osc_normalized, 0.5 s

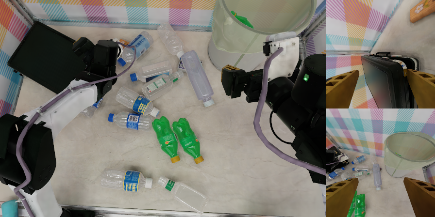R 399 -188 339, 83 25 -49, 29 -96 0, 93. L 552 266 101, 71 51 -48, -24 -47 -85, 92. Camera 157 -6 753, 30 1 -95, 5 -100 0

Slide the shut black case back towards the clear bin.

[0.000, 0.000, 0.000, 0.000, 0.000, 0.000, -1.00, -0.055, -0.082, 0.015, 0.007, 0.001, -0.001, -1.00]
